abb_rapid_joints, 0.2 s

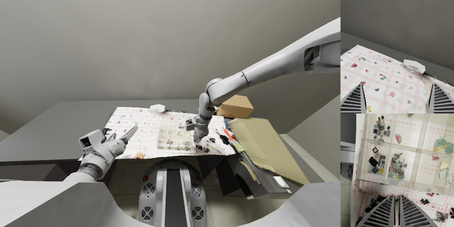R joints 40 -37 -136 -120 56 -48 24, 256 -152 20, 0 1 -100, 99 14 0, 7. L joints 142 -18 -9 -167 -17 31 -11, 209 261 189, 92 1 -38, 14 -94 32, 119. Base. Camera -108 26 596, 75 0 -67, 0 -100 1
T_ROB_R: MoveAbsJ [39.7,-36.5,-136.1,-120.1,56.1,-48.2,24.2], vmax, fine, tool0;
T_ROB_R: g_MoveTo 7.1;
T_ROB_L: MoveAbsJ [142.1,-18.2,-9.2,-166.7,-17.4,30.5,-11.1], vmax, fine, tool0;
T_ROB_L: g_MoveTo 119.2;
Set_base [0.0,0.0,0.0];

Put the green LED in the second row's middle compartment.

T_ROB_R: MoveAbsJ [40.8,-36.6,-136.1,-120.8,56.0,-48.3,25.7], vmax, fine, tool0;
T_ROB_R: g_MoveTo 4.9;
